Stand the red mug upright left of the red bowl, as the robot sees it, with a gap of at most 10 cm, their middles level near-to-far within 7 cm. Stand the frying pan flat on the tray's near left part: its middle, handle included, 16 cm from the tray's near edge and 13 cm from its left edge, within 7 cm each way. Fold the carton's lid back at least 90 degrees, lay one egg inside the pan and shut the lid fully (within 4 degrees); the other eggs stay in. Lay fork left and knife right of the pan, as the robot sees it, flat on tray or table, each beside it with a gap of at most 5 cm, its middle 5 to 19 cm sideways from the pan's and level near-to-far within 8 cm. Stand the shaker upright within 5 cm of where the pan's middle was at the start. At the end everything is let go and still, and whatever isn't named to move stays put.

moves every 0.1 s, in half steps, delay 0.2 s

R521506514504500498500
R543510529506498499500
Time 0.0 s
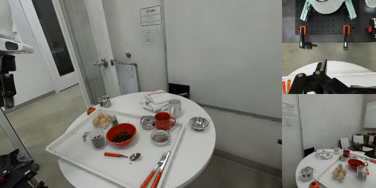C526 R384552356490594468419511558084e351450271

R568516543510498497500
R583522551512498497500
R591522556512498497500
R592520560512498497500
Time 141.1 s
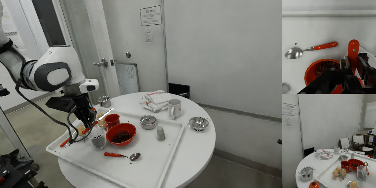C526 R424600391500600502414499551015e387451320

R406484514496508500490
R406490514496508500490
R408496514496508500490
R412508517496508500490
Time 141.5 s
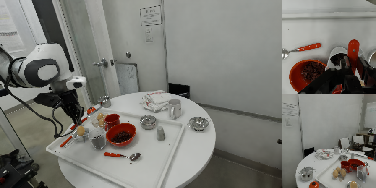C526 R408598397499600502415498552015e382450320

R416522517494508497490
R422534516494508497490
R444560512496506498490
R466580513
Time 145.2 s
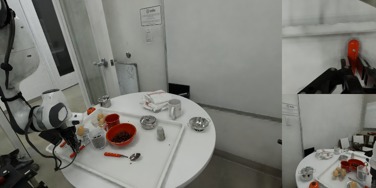C526 R395645401500600500417500556015e390480358

R501498494500502500515
R500496500500502500505
R500496502
R498496502
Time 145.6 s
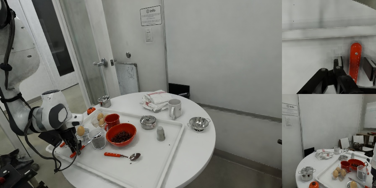C526 R395645399500600500417500556037e390479357

R498496502
R498496502
R498496502
R498496502
R498496502
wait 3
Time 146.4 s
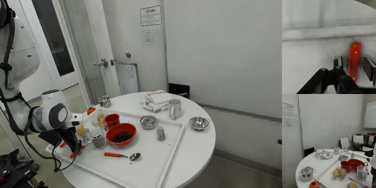C526 R395645400500600500417500556037e390479357

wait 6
R502474500
R502448500
R501408490
R504374480
R508354465498500500522
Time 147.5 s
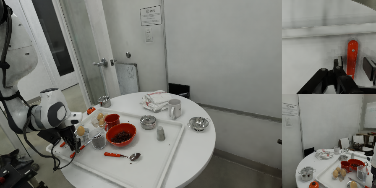C526 R395640401500600501417500556037e389474353

R509344451498498500522
R510358447498498500519
R508374447498498500510
R507406456
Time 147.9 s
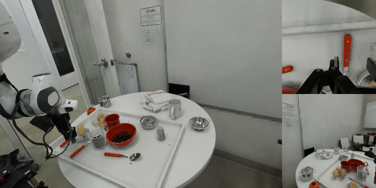C526 R395620398500600501418500557058e387461339

R504432464
R503460476
R501480486
R503494494
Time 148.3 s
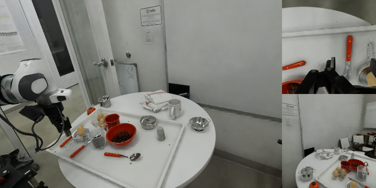C526 R396608393501600501418501557059e383453326

R504498498
hold
R504500502
R502500504
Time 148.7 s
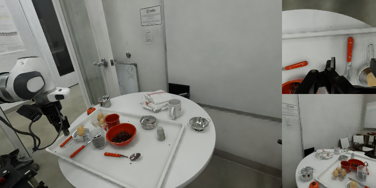C526 R396607391501600500418501557059e381451323

R501500506
R499500506
R501500506
hold
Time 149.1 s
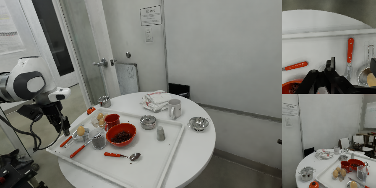C526 R396607391500600500417500556059e382451323

hold
hold
hold
hold
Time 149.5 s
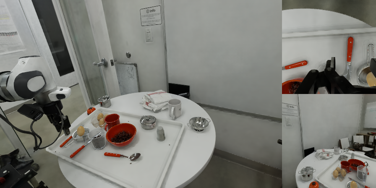C526 R396607392501600500417500556059e382451323

hold
hold
hold
hold
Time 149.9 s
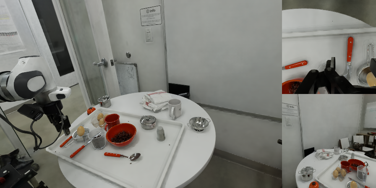C526 R396607392501600500417500556059e382451323

hold
hold
hold
hold
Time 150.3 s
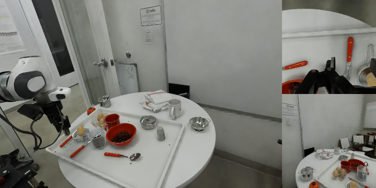C526 R396607392500600500417500556059e382451323

hold
hold
hold
hold
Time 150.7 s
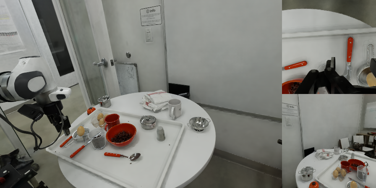C526 R396607392500600500417500556059e382452324

done
